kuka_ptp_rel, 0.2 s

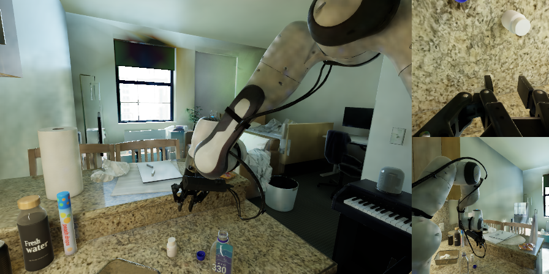R joints -2 29 18 -123 -13 167 36, 603 198 145, 23 15 -96, 16 97 19, 36. Camera -4 465 539, 85 -49 -19, -49 -87 3

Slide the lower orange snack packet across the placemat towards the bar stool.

PTP_REL {A1 -1.44, A2 0.03, A3 -0.63, A4 -0.18, A5 2.05, A6 1.86, A7 1.79}
GRIP(36.2)
